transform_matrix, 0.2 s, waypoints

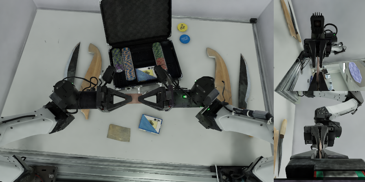R 224 -12 231, -3 100 0, -15 0 99, 11. L 223 36 232, 2 -100 1, -15 1 99, 4. Camera -5 7 851, 38 0 -92, 1 -100 0
right matrix: -0.989 -0.145 -0.026 0.224 -0.026 -0.002 1.000 -0.012 -0.145 0.989 -0.002 0.231; gripper: 0.011
left matrix: 0.989 -0.146 0.016 0.223 0.018 0.009 -1.000 0.036 0.146 0.989 0.011 0.232; gripper: 0.004

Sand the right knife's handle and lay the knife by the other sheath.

right matrix: -0.989 -0.142 -0.026 0.224 -0.027 0.002 1.000 -0.013 -0.142 0.990 -0.006 0.229; gripper: 0.053
left matrix: 0.988 -0.151 0.013 0.223 0.015 0.008 -1.000 0.036 0.151 0.988 0.010 0.233; gripper: 0.000
